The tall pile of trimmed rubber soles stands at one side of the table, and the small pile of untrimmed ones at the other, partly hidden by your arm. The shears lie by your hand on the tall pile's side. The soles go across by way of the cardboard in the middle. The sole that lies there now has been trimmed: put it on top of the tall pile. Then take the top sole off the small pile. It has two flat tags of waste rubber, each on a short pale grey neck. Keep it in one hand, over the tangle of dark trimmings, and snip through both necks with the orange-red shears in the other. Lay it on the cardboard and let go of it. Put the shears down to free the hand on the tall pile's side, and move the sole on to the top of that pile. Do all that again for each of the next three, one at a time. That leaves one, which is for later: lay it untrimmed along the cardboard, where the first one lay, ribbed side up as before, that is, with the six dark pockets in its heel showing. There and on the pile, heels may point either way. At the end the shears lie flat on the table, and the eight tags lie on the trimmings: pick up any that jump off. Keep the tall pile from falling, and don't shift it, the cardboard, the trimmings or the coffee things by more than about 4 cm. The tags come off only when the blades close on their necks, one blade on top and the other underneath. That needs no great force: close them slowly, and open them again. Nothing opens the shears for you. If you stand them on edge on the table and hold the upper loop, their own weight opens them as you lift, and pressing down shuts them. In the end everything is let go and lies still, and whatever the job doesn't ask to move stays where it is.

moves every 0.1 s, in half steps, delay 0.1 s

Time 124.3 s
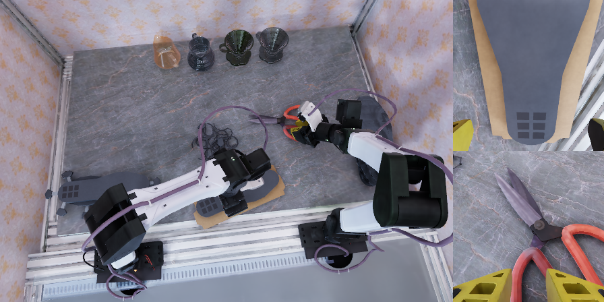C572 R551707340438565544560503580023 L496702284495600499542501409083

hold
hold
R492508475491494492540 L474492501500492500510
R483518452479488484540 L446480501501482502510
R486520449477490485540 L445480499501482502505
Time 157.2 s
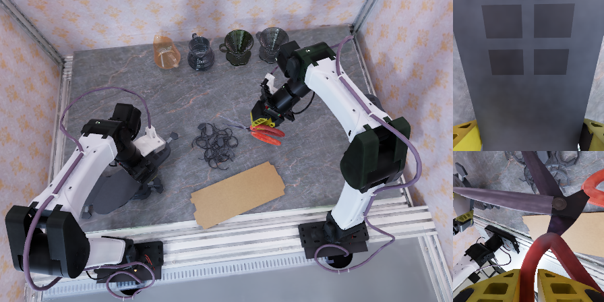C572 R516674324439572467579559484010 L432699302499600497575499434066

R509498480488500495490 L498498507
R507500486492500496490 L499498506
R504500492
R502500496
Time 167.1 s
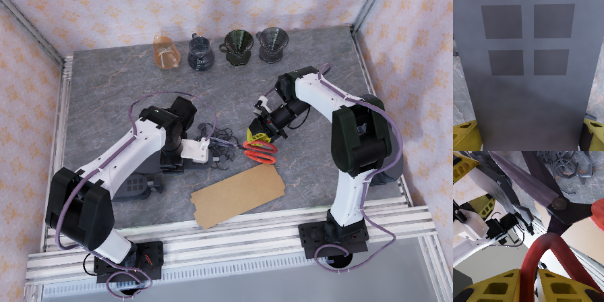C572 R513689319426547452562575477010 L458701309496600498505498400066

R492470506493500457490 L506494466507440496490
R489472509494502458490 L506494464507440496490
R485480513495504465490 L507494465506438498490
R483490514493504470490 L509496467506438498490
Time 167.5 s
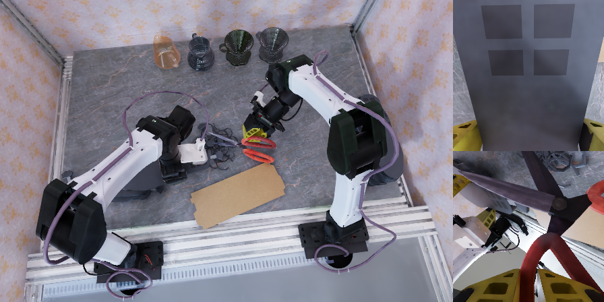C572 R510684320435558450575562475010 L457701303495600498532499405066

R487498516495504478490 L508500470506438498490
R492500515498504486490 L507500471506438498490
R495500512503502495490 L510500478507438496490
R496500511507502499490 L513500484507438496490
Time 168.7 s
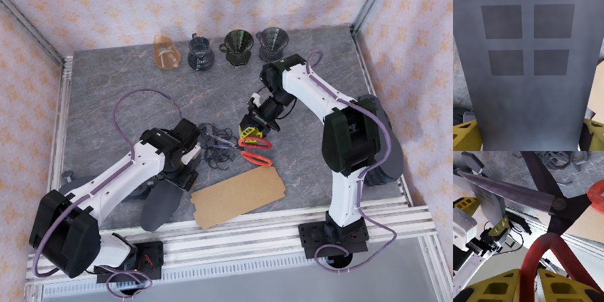C572 R508685319436556448576557469010 L460702297495600496589503454066

R503492513519498507490 L545502538502494496490
R503492513519498507490 L545502517
R503490513519498505490 L545502504
R503490513519498505490 L542502504
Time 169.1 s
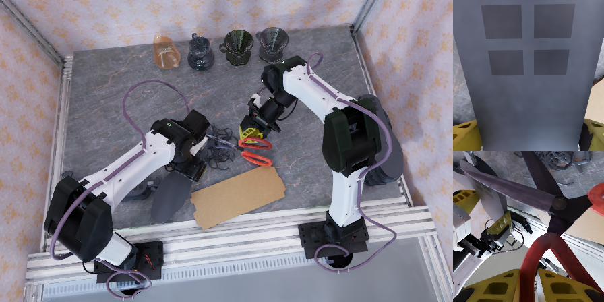C572 R508686319435555448575559469010 L465702302496600498590503457066

R503490513518498503490 L540504501
R502490514517498504490 L534506497
R502492514515498503490 L534504497
R499494511511500504490 L534504497
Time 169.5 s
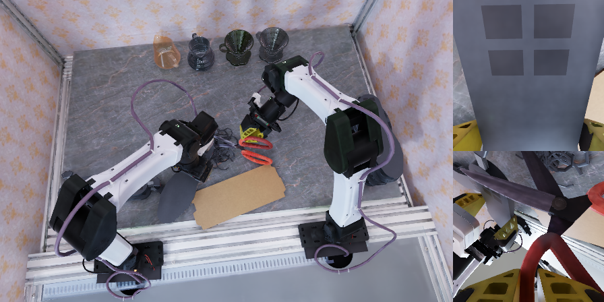C572 R508685320435556449574561472010 L470702302496600499590503456066

R499496508507500502490 L527504501
R498498504 L526504499
L526504497
L530504496
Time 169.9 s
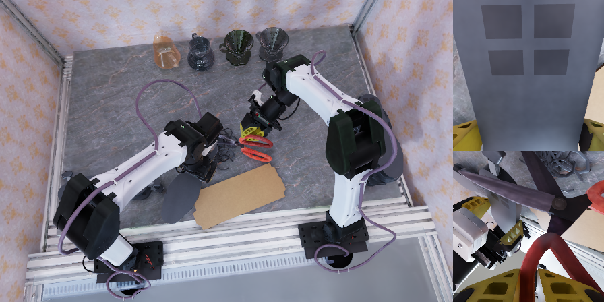C572 R509685321434558451574562474010 L472702302496600499590503457066

L525506495
L519506497
L513506497
L512506498
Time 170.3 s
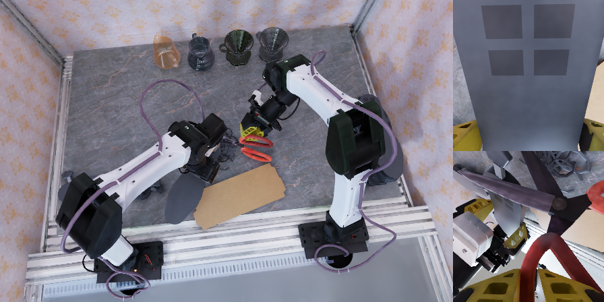C572 R509685321434558451574562474010 L474702301497600500590503457066

L512504498
L512504498
L510504497
L506502495
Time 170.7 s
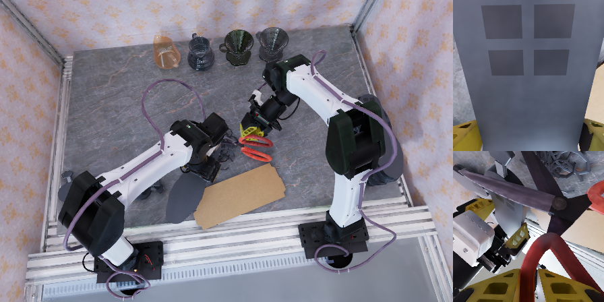C572 R509685321434558452574562474010 L475702302496600499590503457066

L503502495
hold
hold
hold
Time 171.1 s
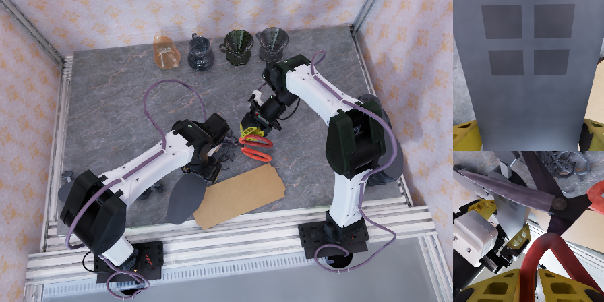C572 R509685321434558452574562474010 L476702301497600498591502458066

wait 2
R495500504504500507490 L498498501
R492500506506500513490
R494502505507502520490
R498504501508502525490 L497498503
R502504499506500526490 L496496501
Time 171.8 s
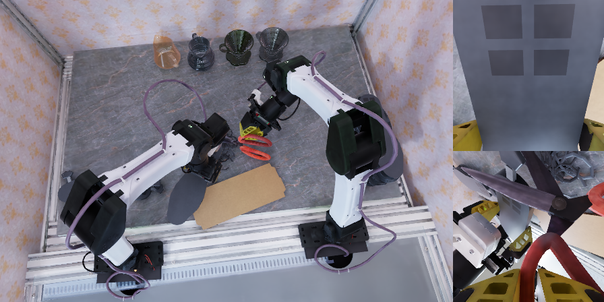C572 R508685322432556453571566475010 L476702301497600497591502458066

R502502496506500526490 L494496502
R503504495507500528490 L494496502
R505504493509500529490 L494494505
R506504492507498528490 L494494505
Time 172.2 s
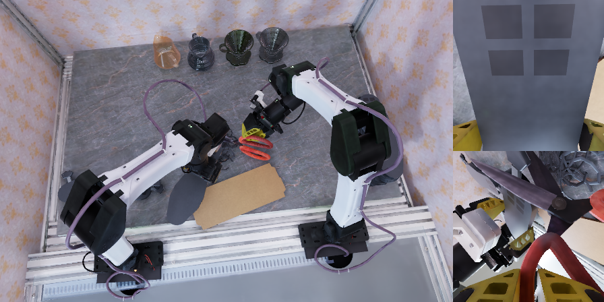C572 R509686321426551455564573477010 L476702301496600497591502458066

R508504491507498528490 L494494505
R508504491506498526490 L495496504
R506506492506500526490 L495496504
R506506492506500523490 L495496504
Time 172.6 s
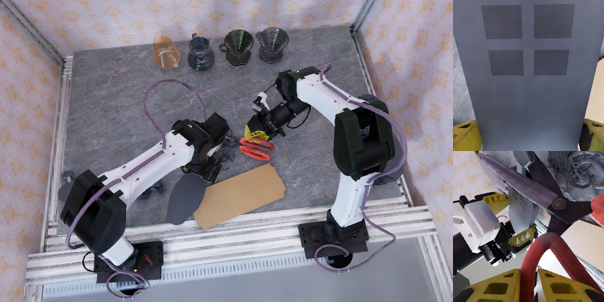C572 R511687321420543457555581480010 L476702301496600497591502458066

R504508492505498522490 L495496504
R504508492505498519490 L494498502
R502508493504498517490 L494500502
R499508493501500517490 L496500501
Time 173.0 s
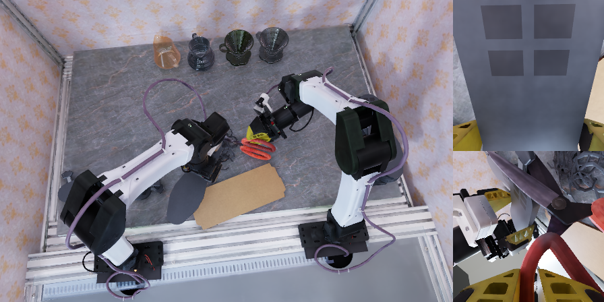C572 R512688320418539458549586484010 L476701301497600497591502458066

R501508494498500517490
R499508496498500517490
R499508496497500518490
R499510496495502519490
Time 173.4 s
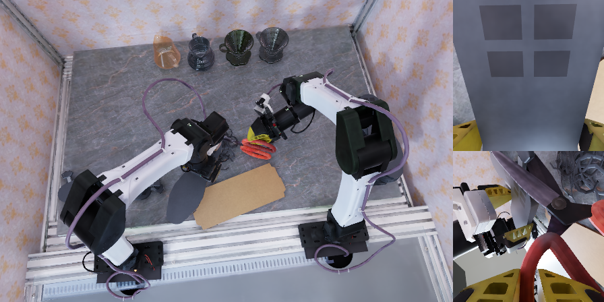C572 R513688320417537459546588488010 L475701301497600497590502457066

R498510494494504521490
R498512494494504521490
R497512497493502519490
R497514497491502518490
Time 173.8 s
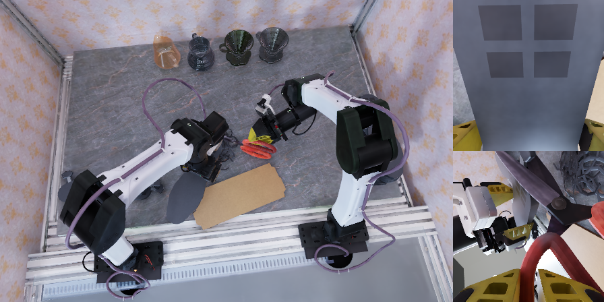C572 R514688320415535460542590490010 L475701302497600497590502457066

R496516495493502516490
R495514497493502514490 L496502495
R497514497489502509490 L498502494
R497516497488502507490 L499500496
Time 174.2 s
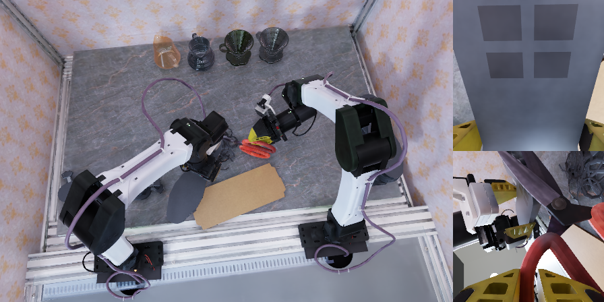C572 R513688319414531460537592493010 L475701302497600498590502457066

R499516496487504506490
R499516496485504504490
R501514494487502503490
R499512493490500501490
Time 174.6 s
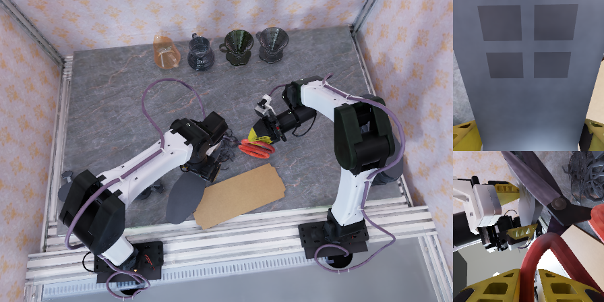C572 R513689320413528460534594491010 L475702301496600497590502457066

R501508492490500498490
R502506490493498495490
R502504490493498495490
R504504492493498495490
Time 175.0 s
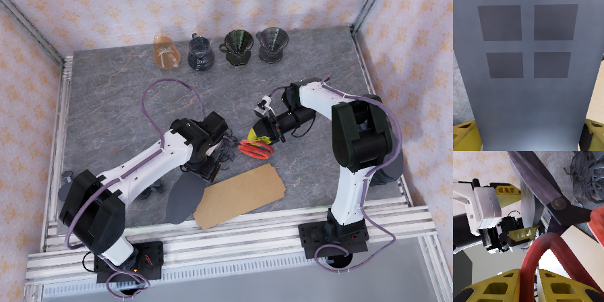C572 R513690320412525461532594490010 L475702301496600497590502457066

R502504493495498494490
R502504493
R502502496
R502502496
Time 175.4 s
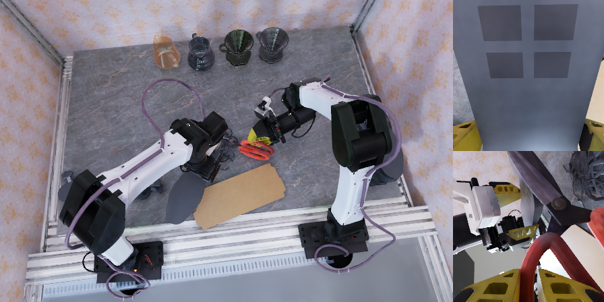C572 R513690320412525460532594488010 L475702301496600497590502457066

R503502497
hold
hold
hold
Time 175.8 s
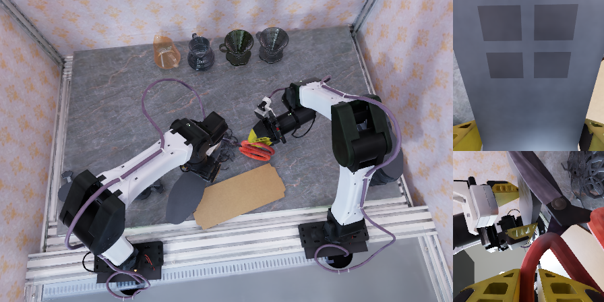C572 R513690319412526459533593487010 L475702301496600497590502457066

hold
hold
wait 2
R501480494496500498490 L490498488
R503464487489500496490 L481494474
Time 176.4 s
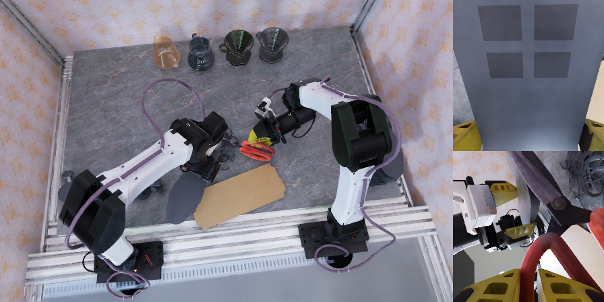C572 R513690319413526459534593487010 L475701301496600497590502457066

R507440489493498495490 L475496461502502499490
R509418495503498497490 L480498457500504500490
R516396513527500501490 L503506466500512500490
R522380523544502505490 L528512477498518501490
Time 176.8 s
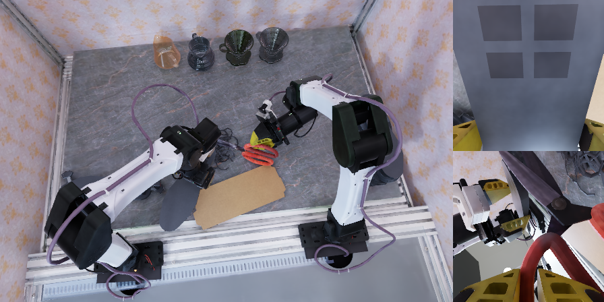C572 R515688316416530455541589482010 L471699296497600498590502457066

R531398531555502504490 L543516485498524501490
R536424530558502504490 L549520490497528503490
R534458529560500500490 L554522499497528503490
R533478530563498497490 L558524501497532503490
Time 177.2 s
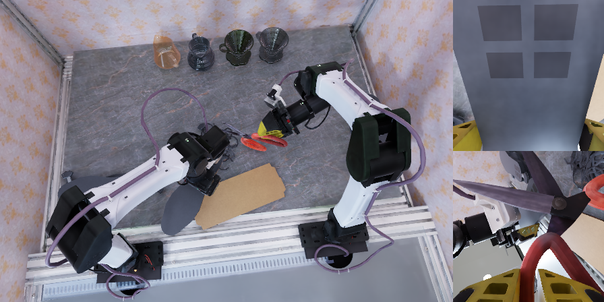C572 R520676319417541462544590499010 L476700292497600498586502449066

R532494536570496496490 L557524499497532503490
R533504540575496500490 L557524499497534503490
R532512544577496498490 L557524499497534505490
R531514550580494499490 L556524498497534505490
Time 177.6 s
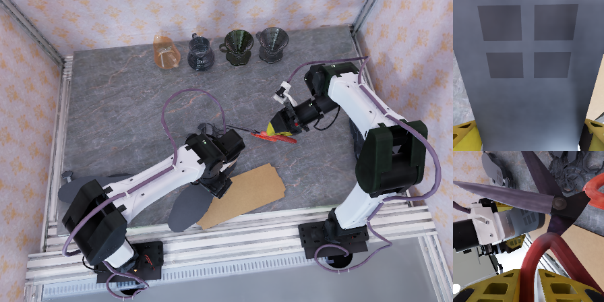C572 R527678321421554471551584517010 L484701292497600498578502438066

R529514551582494499490 L554526496495534507490
R529512554582492499490 L550526495495534507490
R530516558584492498490 L550526495495534507490
R529518567587492498490 L549528493496534508490
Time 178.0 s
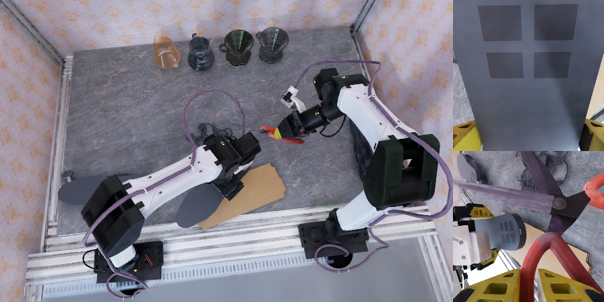C572 R533685321425564482556575536010 L493702292496600498569501428066

R530522571588490497490 L550528492496534508490
R533524577590490495490 L549530493495534509490
R536528584593490493490 L550530495496534508490
R539532590596492490490 L549530496496534508490
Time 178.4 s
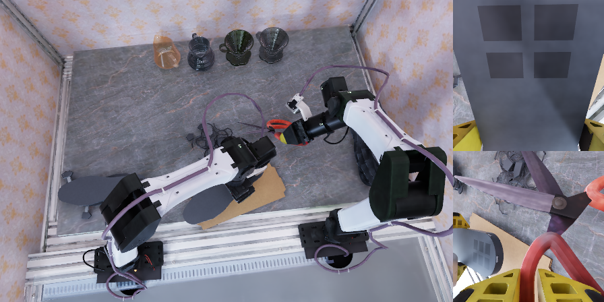C572 R538692323428569496557562553010 L502703291496600498559501419066

R540536592596492487490 L554534499499534506490
R543538595594494484490 L559538503501534502490
R545538601594494484490 L547552503503528503490
R549538605595496483490 L535566502501522504490
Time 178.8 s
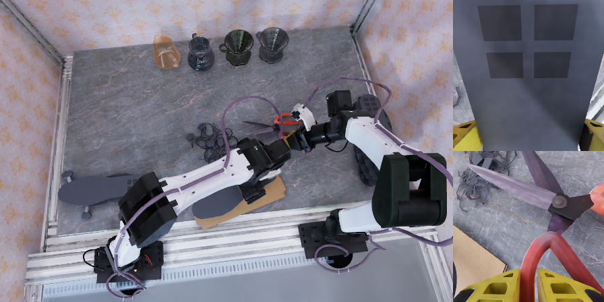C572 R543703326431571513558543569010 L510704291496600499548501412066

R547532607592496483490 L521572503501516504490
R540526607588496484490 L515576506501512504490
R527522592572496487490 L509568505500510503490
R520518574556496489490 L503568500499510506490
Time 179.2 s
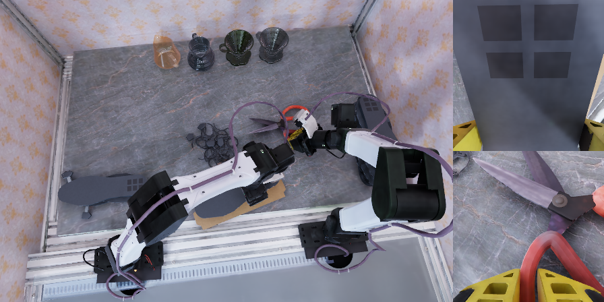C572 R548714332434569530558521578010 L512710290495600498544501410066

R516512560540498492490 L503560500499510506490
R514510545529500494490 L504552502501508504490
R514502538523502496490 L504544502501508504490
R513498534519504497490 L504542502501508504490
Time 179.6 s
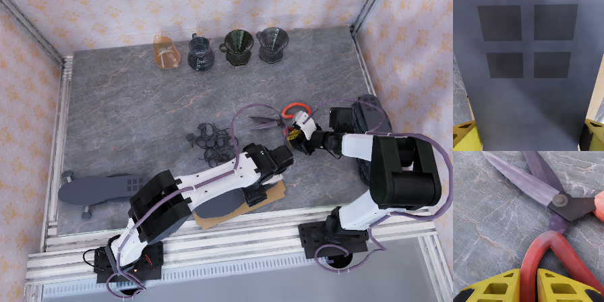C572 R549718335435567536556511582010 L511712290494600498544501410066

R514496533517504496490 L504542502501508504490
R513496531517504496490 L504542502501508504490
R513496531517504496490 L503538500501508504519
R513496531517504496490 L502524499500506503519
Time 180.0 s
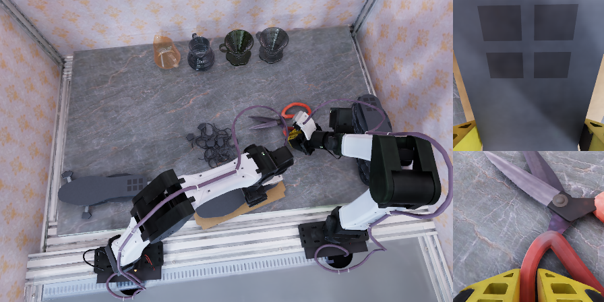C572 R549718336435566536556510582010 L512714290494600497543500410066

R514496530516504497490 L503508503501504502517
R513496528515504496490 L501502504
R511496525515504496490
R508496522513502494490
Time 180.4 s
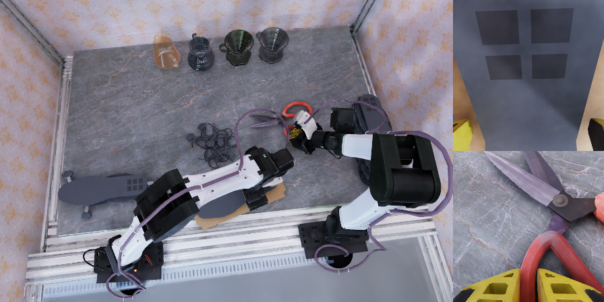C572 R549718336434565538557510582010 L512717290492600498540501408083

R508496522513502494514 L488490495497498505500
R508496522513502494514 L476480486493498511500
R506494510506502495512 L477452488493498511500
R503492495496502495500 L480428488495498509500
